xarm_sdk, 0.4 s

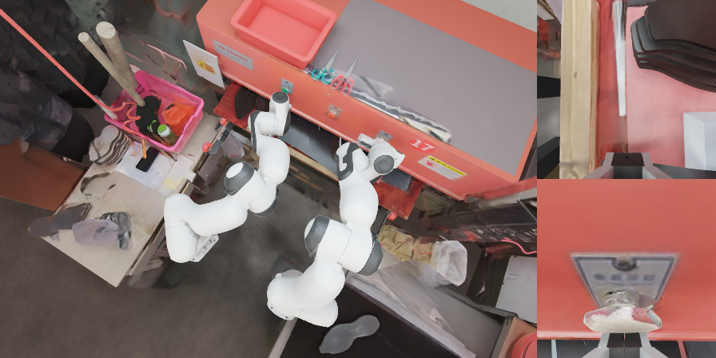R 730 -274 442, 64 0 -77, 0 -100 0, 1. L 642 198 265, -6 0 -100, 100 0 -6, 0. Camera 125 -51 1540, 20 11 -97, 50 -87 0
right.set_servo_cartesian([730.3, -273.8, 441.6, -180.0, -39.5, 0.2])
right.set_gripper_position(6)
left.set_servo_cartesian([642.3, 198.0, 265.0, -176.7, 0.1, 89.8])
left.set_gripper_position(0)

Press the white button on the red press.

right.set_servo_cartesian([733.1, -272.7, 444.4, -180.1, -39.8, 0.1])
right.set_gripper_position(22)
left.set_servo_cartesian([637.5, 199.7, 248.7, -176.7, 0.1, 89.8])
